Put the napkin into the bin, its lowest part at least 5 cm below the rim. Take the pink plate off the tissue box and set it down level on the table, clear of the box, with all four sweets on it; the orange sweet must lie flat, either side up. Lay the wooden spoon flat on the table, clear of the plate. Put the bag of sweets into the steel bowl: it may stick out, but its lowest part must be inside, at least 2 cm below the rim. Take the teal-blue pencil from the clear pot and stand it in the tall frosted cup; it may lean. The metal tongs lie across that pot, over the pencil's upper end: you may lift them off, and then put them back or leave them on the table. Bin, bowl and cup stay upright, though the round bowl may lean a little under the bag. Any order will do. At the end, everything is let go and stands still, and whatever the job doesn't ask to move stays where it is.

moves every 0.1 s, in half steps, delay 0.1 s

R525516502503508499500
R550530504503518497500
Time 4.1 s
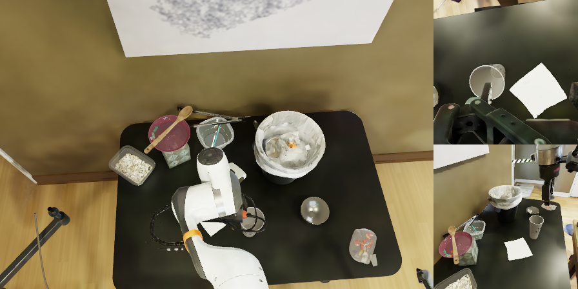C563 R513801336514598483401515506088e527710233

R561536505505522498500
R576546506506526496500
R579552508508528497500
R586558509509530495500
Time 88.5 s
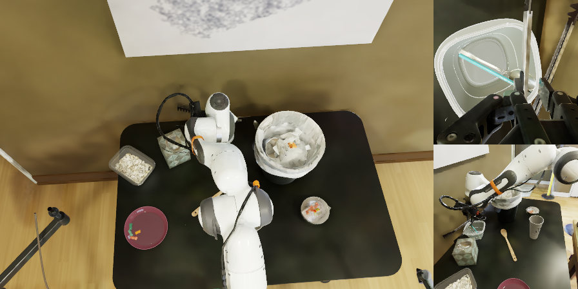C563 R499856462492594532485467593024e519761328

R507542514503500493500
R507542514503500493500
R506540511503500493500
R502534510
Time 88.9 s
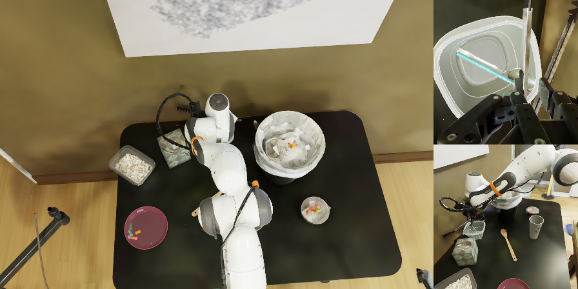C563 R500858463493594533485467593024e518763328

R502522505
R501508503
R502496501
R503490499
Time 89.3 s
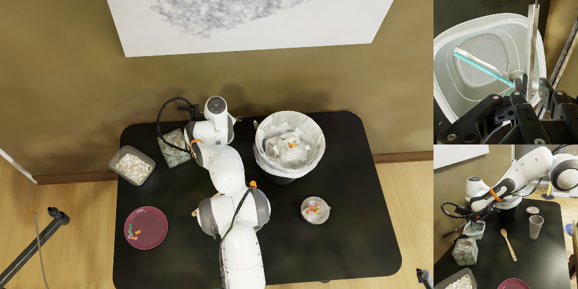C563 R500862464495594534484466593024e518767329

R502492496
R501496494
R501498492
R501500492
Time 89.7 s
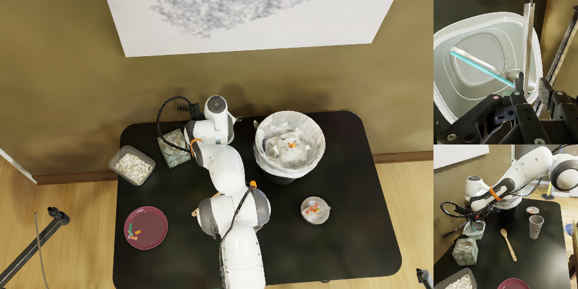C563 R500862465495594535485465592024e518767329

R501500492
R501500492
R501500492
R501500492
R501500492
R501500492
R501498492
R501498494
R500498496
hold
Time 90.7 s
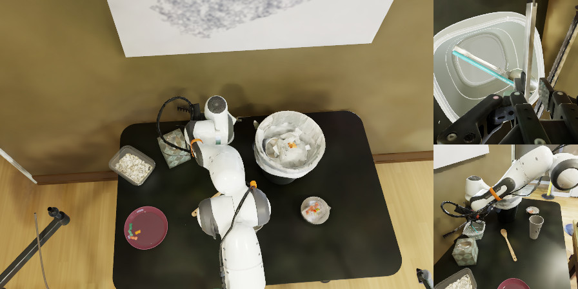C563 R500861464495594534485466593024e518766329

hold
hold
hold
R496518509
R496530515
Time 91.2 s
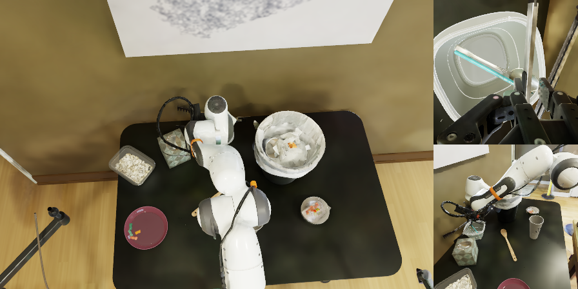C563 R500861464495594534485466593024e518766329

R493538521504500502500
R493542527
R492542534506500502500
R492536538507500503500
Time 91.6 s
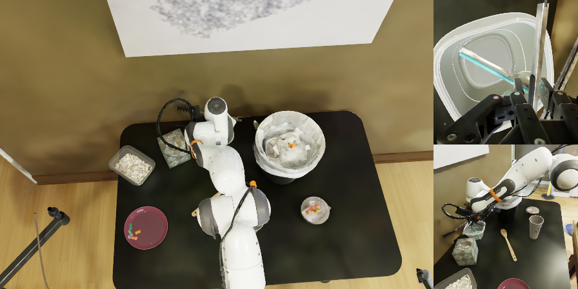C563 R500865462496595532484468593024e518767330

R492526538507500503500
R495524537507500503500
R493522536508500501500
R494522534506500501500
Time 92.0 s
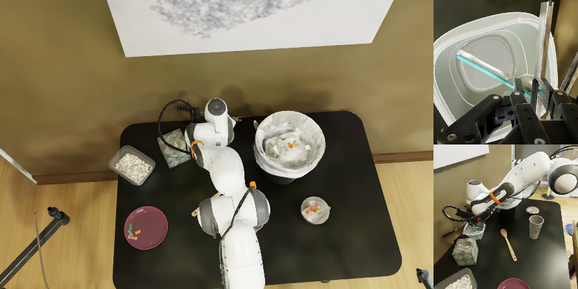C563 R500869464495595532485468593024e518771331

R492522534506500501500
R493520532506500502500
R494518528
R496518524
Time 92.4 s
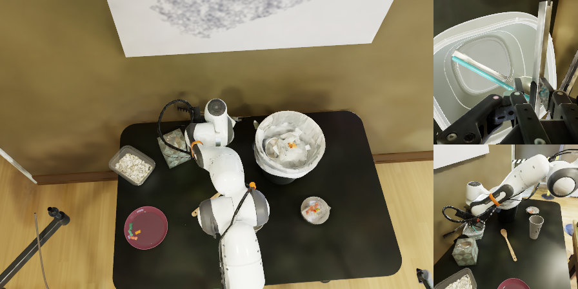C563 R500869465495594533485467593024e518773331

R495518522
R496518520
R494518519
R495518517
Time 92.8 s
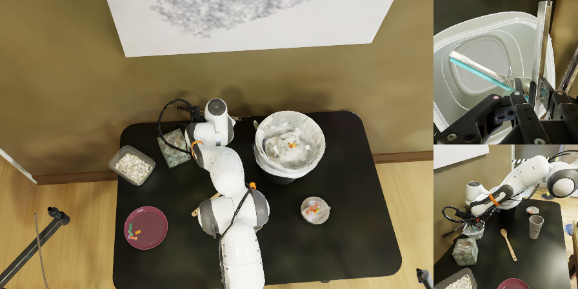C563 R500869466495594533485466593024e518774331

R496518515
R496518514
R498518510
R499518508
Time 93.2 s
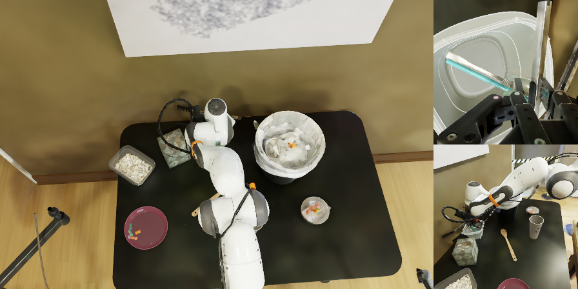C563 R499870467495594534485465592024e518776332

R499518506500500500492
R498518506500500500492
R498520504500500500487
R499522502500500500493
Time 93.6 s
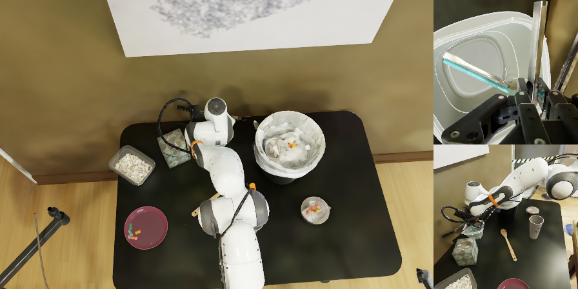C563 R499869468494594535485465592015e518777332

R499522502500500500486
R500524500500500500492
R500524500500500500494
R500528500
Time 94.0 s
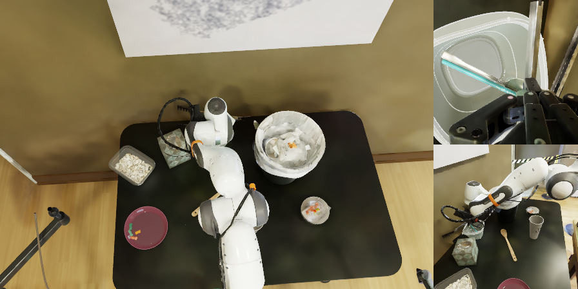C563 R499869468494593535485464592001e518777332

R500526500
R500526500
R500526500
R500526500
R500526500
R500526500
R500516496
R502504490
R502492486
R502482481
R502474479500500500514
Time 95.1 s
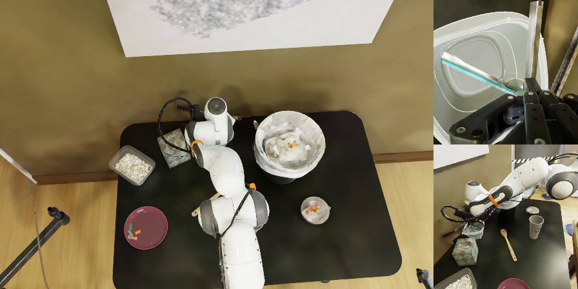C563 R499869468494594535485465592001e518776332

R502466479500500500513
R500462485502500501532
R498460488502500501522
R499462493504500500521
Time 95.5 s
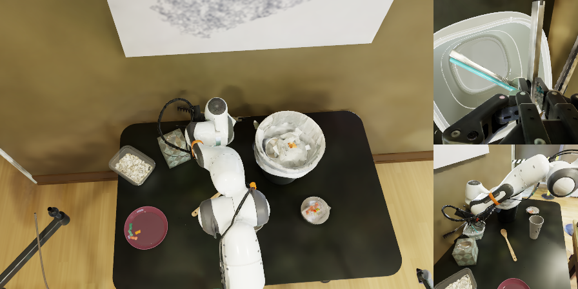C563 R500868466495594533485466593019e518773331

R498468495504500500512
R497472497
R496474498
R496474500
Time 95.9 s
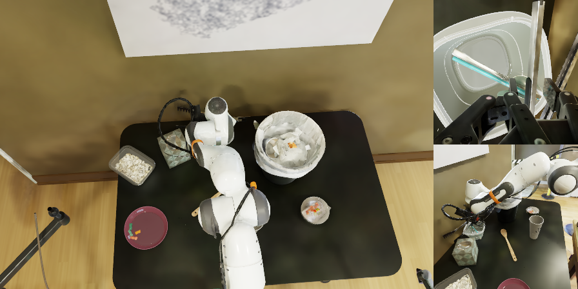C563 R500867465495594533485467593036e518771331

R496476500
R498482499
R500492500
hold
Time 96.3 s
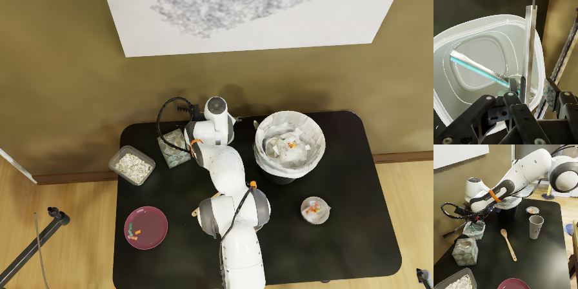C563 R499863465494594535485465592036e518768330

R504504502
R503504503
R500502504
R498500504
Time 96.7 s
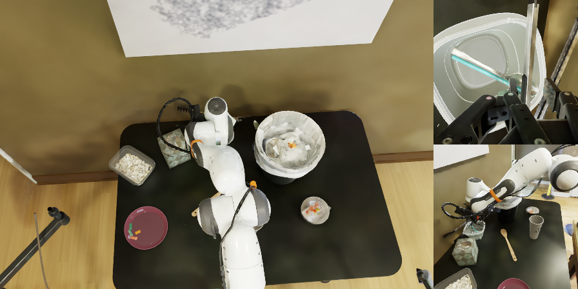C563 R500863465495594535485465592036e518767330

R497500503
R498500504
R498500504
R500500504
R500500504
R498500504
R498500504
R498500504
R498500504
R498500504
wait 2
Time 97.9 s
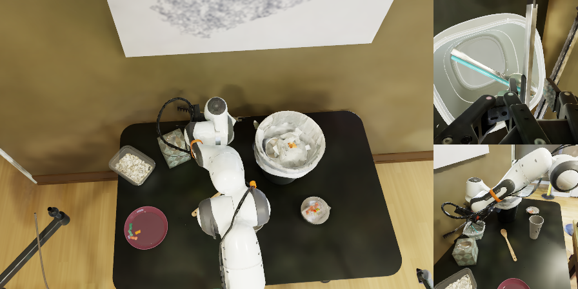C563 R500863465495594535485465592036e518768330

R499504502
R499504502
R499504502
R499518506497500501500
R500528511
R500532511
R502532512496500500500
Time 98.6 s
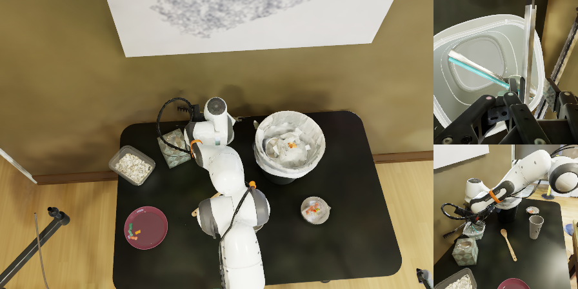C563 R499866466495593535485464592036e517771330

R502528510
R502522510
R505518509
R505518509
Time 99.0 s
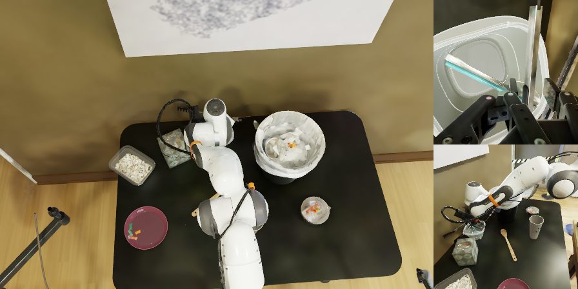C563 R499869467495594535485465592036e517775331

R506518507
R507516505
R507510503
R508506501
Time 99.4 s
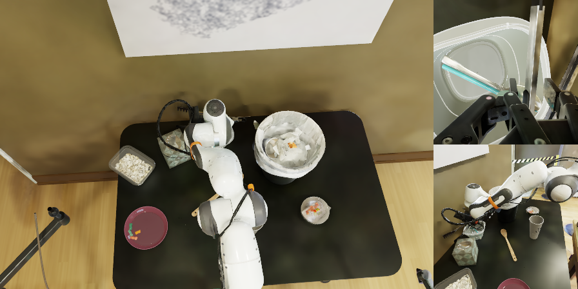C563 R498872468495594535485465592036e517779332

R509500499
R510498498
R510498498
R509500495
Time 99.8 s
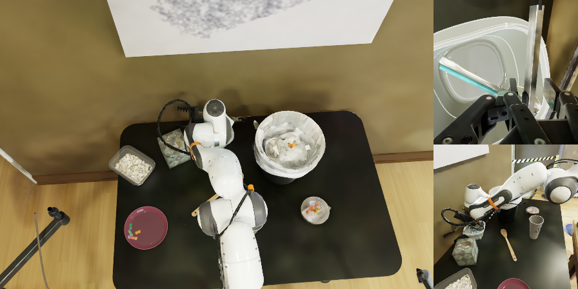C563 R498872469495593535485465592036e517781332

R508500497
R503500497
hold
hold
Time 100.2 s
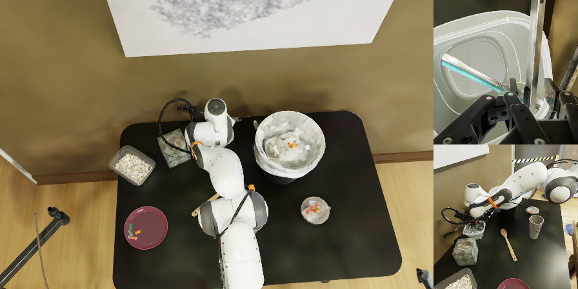C563 R500872468495594534485466593036e518781332

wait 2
R497500501498498499493
R498500499498498499493
R499500502500498500489
R499502502500500500494
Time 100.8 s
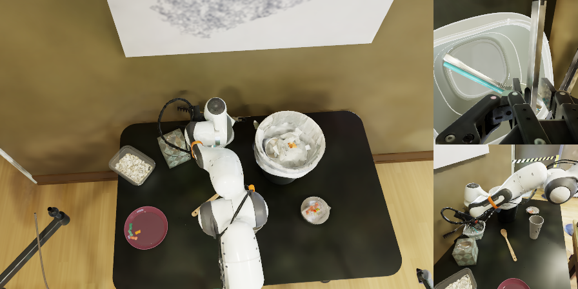C563 R499872468495594533485467593027e518781332

R502502501500500500490
R502502501500500500494
R502500501500500500489
R502500501500500500493
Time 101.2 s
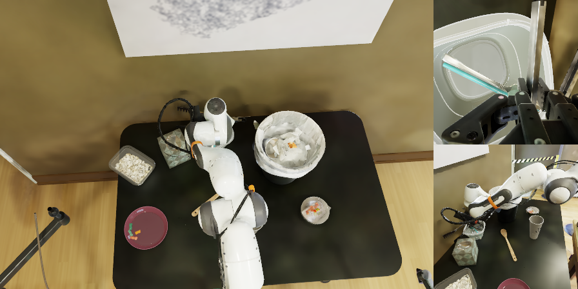C563 R499873468495594533485467593015e518782332

R500500500500498500487
R500500500500498500488
R500500500501498498488
hold
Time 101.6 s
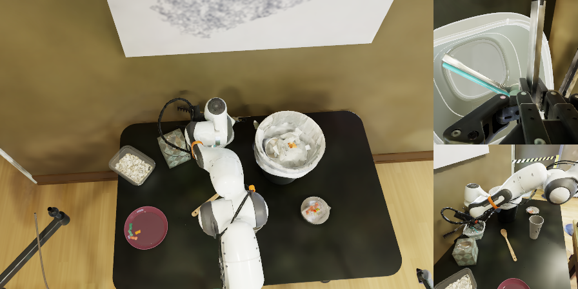C563 R499873468494594533485467593013e518782332

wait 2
R489474500
R478448499
R470422489
R467402475498498499490
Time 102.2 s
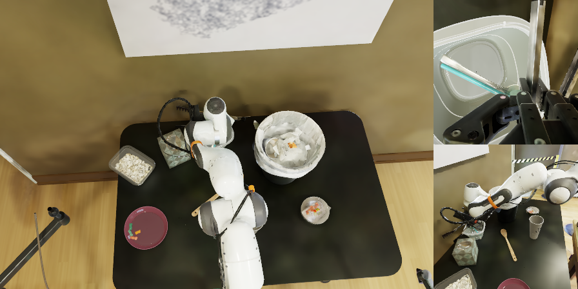C563 R498871469494594534484466593013e517781332

R479412443496496498490
R493430410494494498490
R505450382493490497490
R509468397494492498490
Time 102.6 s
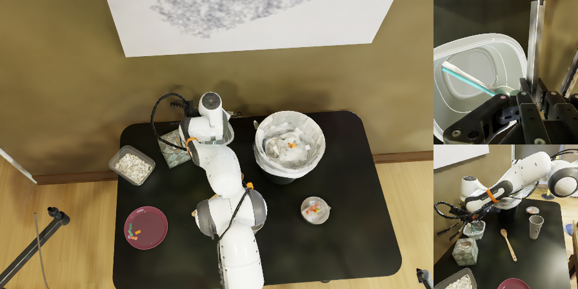C563 R493860467493594534481465592013e516771330

R513474388496490498490
R514476382498490499490
R514474371498488499490
R513474388498492499490
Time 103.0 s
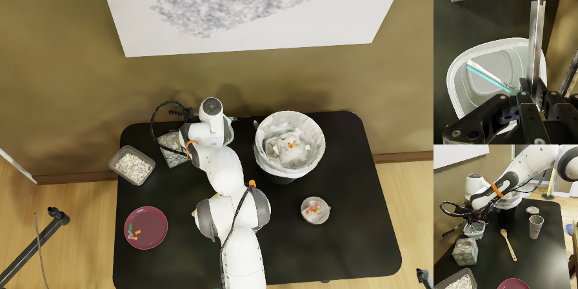C563 R493858456492594532476467591013e517756325

R513470384500490500490
R513468379502490501490
R514470371502488501490
R515472389502490501490
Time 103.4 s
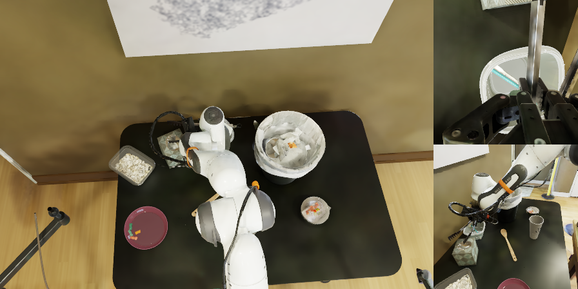C563 R493856442490595530470468590013e518744319

R516472387502490501490
R516474383502490501490
R514474376502490501490
R513476394502492501490
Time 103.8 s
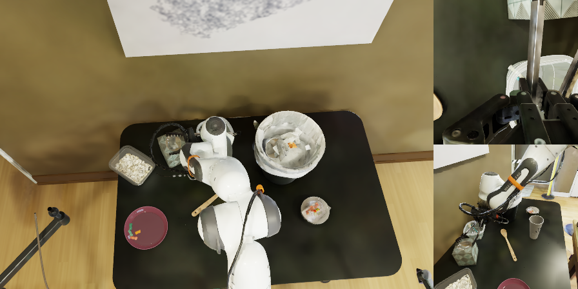C563 R494855431489595529465469588013e520736313

R512480392504492502490
R509484388503490503490
R508490379503490503490
R513488399504492502490
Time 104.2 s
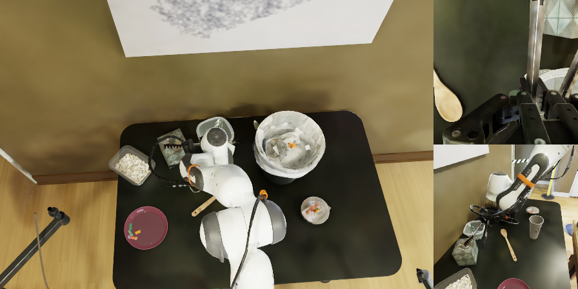C563 R493855419487595527459470586013e522730307

R508508410504492502490
R504528419506490502490
R498548423506488502490
R501564452506488501490
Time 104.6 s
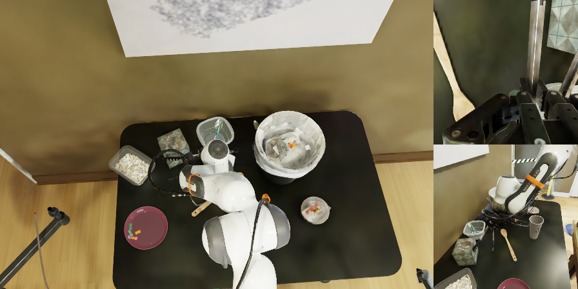C563 R491859408484595526454470583013e523727304

R501572487506488501490
R501580518506488501490
R504560526506492502490
R505564533506492502490
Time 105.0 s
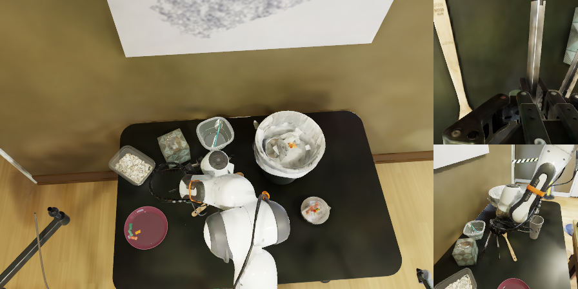C563 R490870403482595525447470579013e524731308

R505568535506492502490
R505572535506492502490
R504564530506492501490
R504558526506494501490
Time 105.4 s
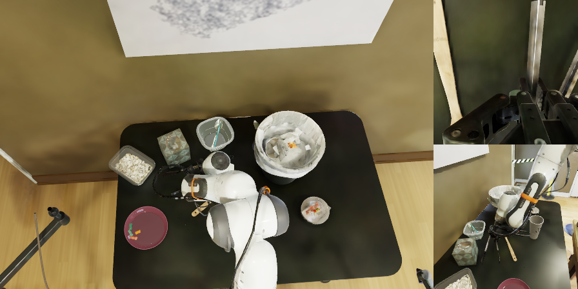C563 R490880406480595523443469576013e526738316

R505548519506496501490
R504538515506496501490
R505530513506496501490
R506520511506498501490
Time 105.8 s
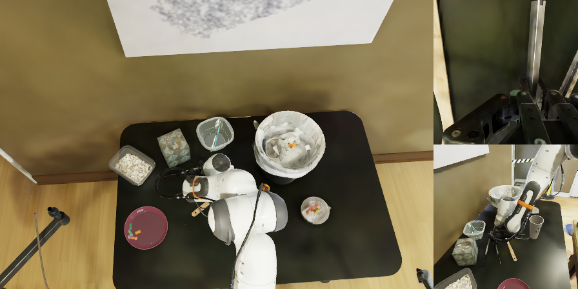C563 R490889408479595523441469574013e526745320

R507516509506500501490
R507512509506500501490
R508512508506500501490
R508514508506500501490
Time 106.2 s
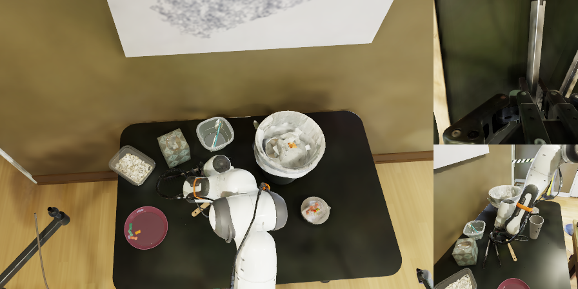C563 R490892408478595523440469574013e527748322

R508512506506502501490
R508506506
R508500506
R508496506
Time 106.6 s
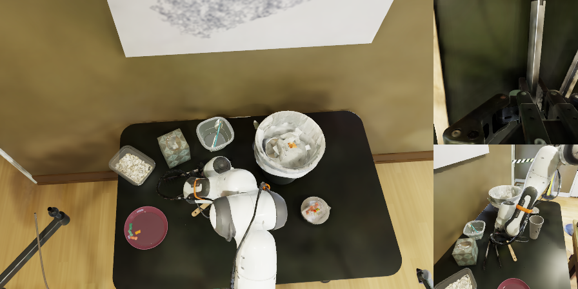C563 R490895408478595523440468573013e527750323

R508494506
R508496501
R505496498
R502498494
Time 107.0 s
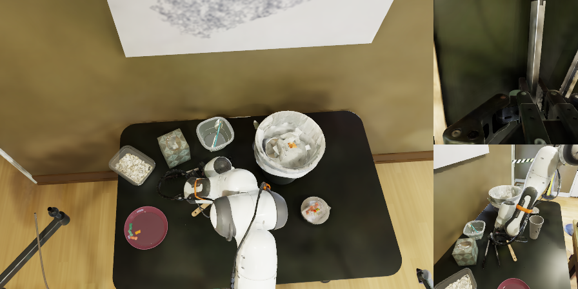C563 R490894410478594525440467573013e528750324

R501498492
R501498492498500499514
R501498492
R502496494
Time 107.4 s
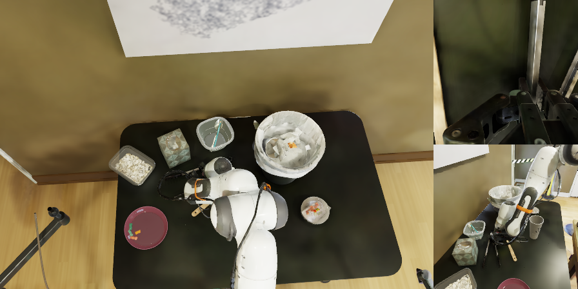C563 R491894410478594526440466573018e528750324

R502496496498500499494
R502498494498500499489
R502498494498500499493
R502498494
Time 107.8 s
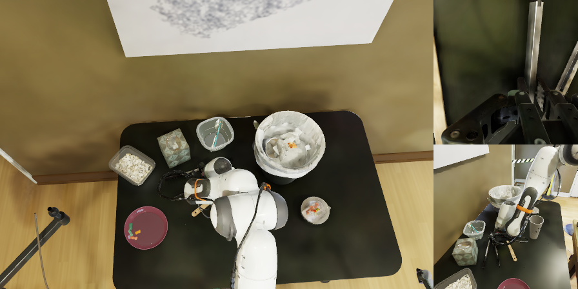C563 R490894409478594526440466573016e528750324

R502496496
R503496499
R503496499
hold
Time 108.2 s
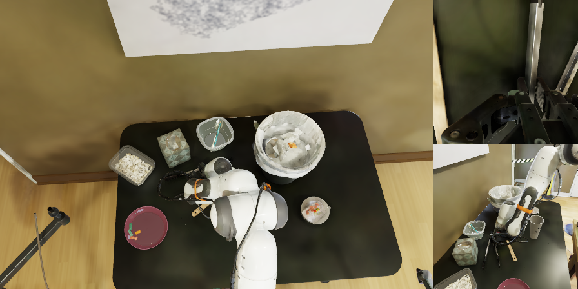C563 R491894409478594526440466573016e528750323

hold
hold
R501502498498500499506
R501502498500500500506
R500502500500500500510
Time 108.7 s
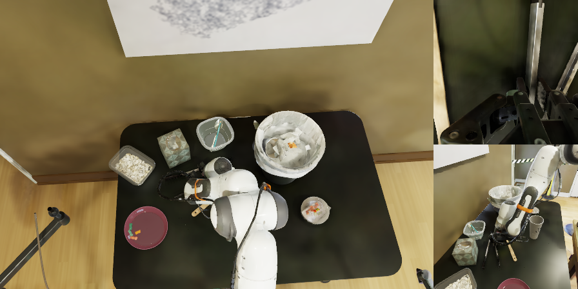C563 R491894409478594525440467573020e528749323

R500500500500500500506
hold
hold
hold
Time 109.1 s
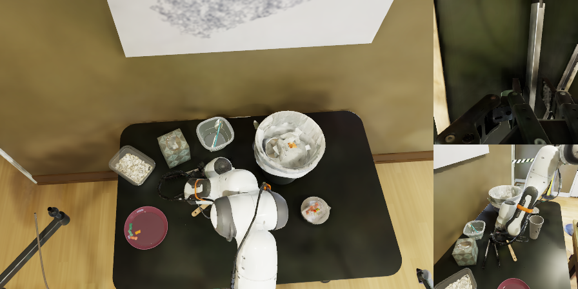C563 R491894409478594525440467573029e528749323

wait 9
R505470493
R511438485
R516398494503494493500
R516368503506488485500
R519380526508484482500
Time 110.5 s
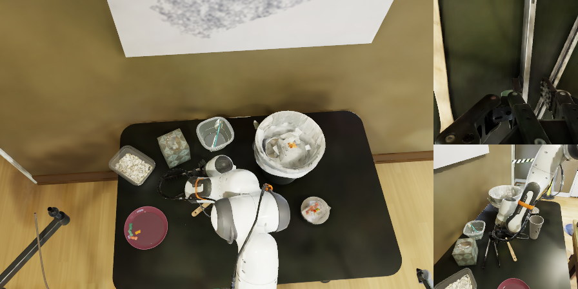C563 R493886410480594526439467572029e528744320

R520404545508482482500
R518434560508482482500
R511468550506486487500
R511482566506486487495
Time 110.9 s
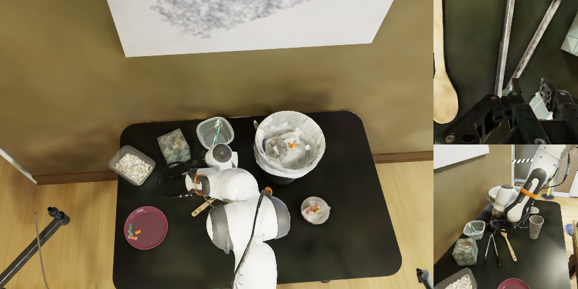C563 R497870415486595529431470565029e526735313

R509486580506484487495
R511484596506480485500
R503492584505484489500
R502496590506482487500
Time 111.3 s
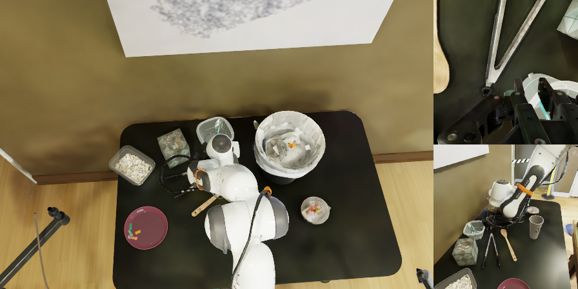C563 R500865423491595530425473561023e525736313

R505498596506480487500
R506496607506478485500
R501502590506482487500
R503504595506482487500
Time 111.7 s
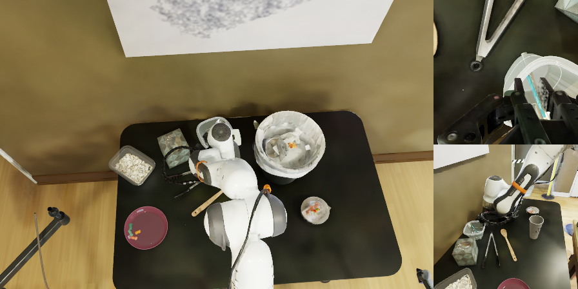C563 R504861433495595531420477556023e524739316

R501508598504480485500
R505506611505478483500
R499510593506480487500
R499522598506478485494
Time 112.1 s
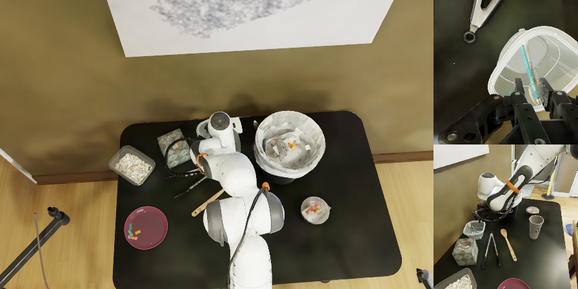C563 R507858444500594533415482550023e523744320

R499532598505478483494
R501536598505478483500
R496536594505478483500
R492544579506480487500
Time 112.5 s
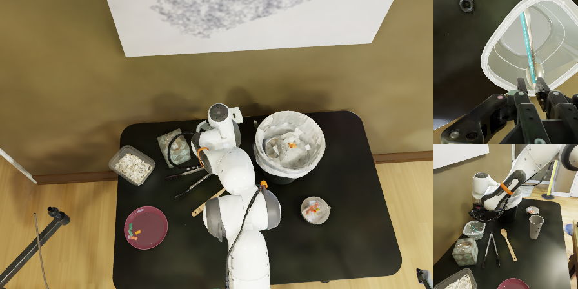C563 R510858454505594534411488544017e523752324

R488550562505482489500
R485552550504484491500
R484550541503486493500
R482544536502488494500
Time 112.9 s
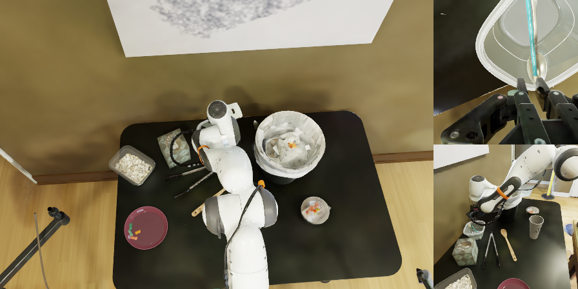C563 R512862461508593536408492539017e522760328

R482540531502488494500
R483538530502488494500
R484538528502488494500
R485536524502488494500
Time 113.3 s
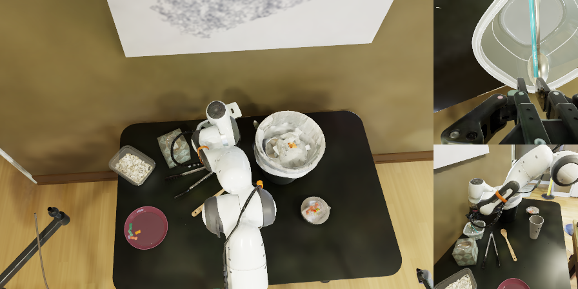C563 R512865463509593537407494537017e521764329

R484532522502490496500
R483528519502492496500
R482524516501492498500
R481522514501492498500
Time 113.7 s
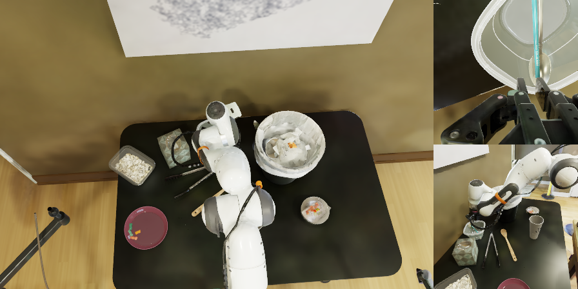C563 R512866464510592537407495536017e521767330

R481522514501492498500
R482522512501492498500
R484520513501494498500
R489514510
